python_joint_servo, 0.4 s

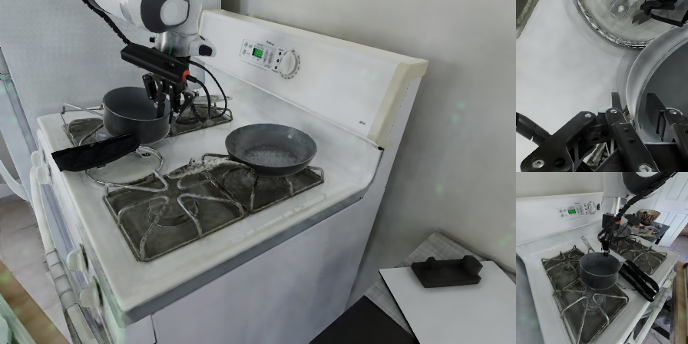R joints -35 14 49 -125 4 135 -9, 524 168 88, -7 22 -97, -31 92 23, 31. Camera 68 -461 420, 68 50 -55, 62 -78 6
arm.servo_j([-0.608, 0.238, 0.857, -2.187, 0.069, 2.349, -0.150])
arm.gripper.move(0.031)

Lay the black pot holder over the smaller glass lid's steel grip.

arm.servo_j([-0.573, 0.299, 0.835, -2.181, 0.027, 2.391, -0.105])
arm.gripper.move(0.027)
